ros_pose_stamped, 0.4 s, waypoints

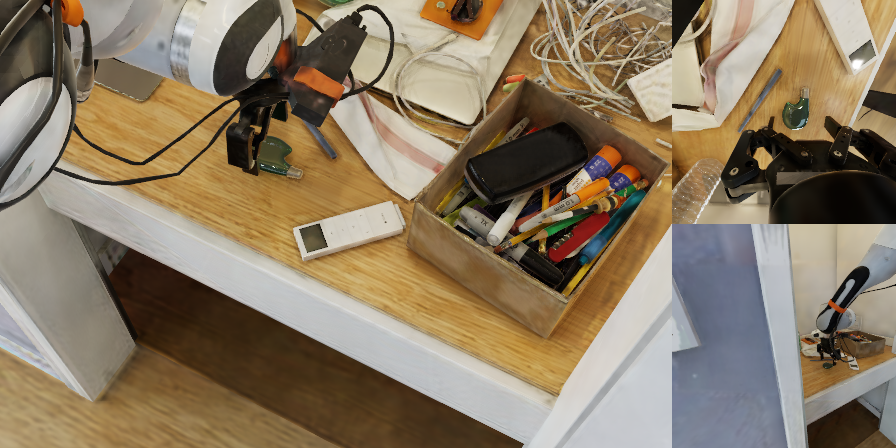R 623 56 34, -2 0 -100, -98 -21 2, 87. Camera 142 -358 893, 43 28 -86, 54 -84 0
pose: {position: {x: 0.6235, y: 0.0556, z: 0.0342}, orientation: {x: 0.777, y: -0.629, z: -0.009, w: 0.008}}
gripper: {position: 0.0872}

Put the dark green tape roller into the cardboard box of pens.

pose: {position: {x: 0.6274, y: 0.0573, z: 0.0126}, orientation: {x: 0.767, y: -0.642, z: 0.000, w: 0.002}}
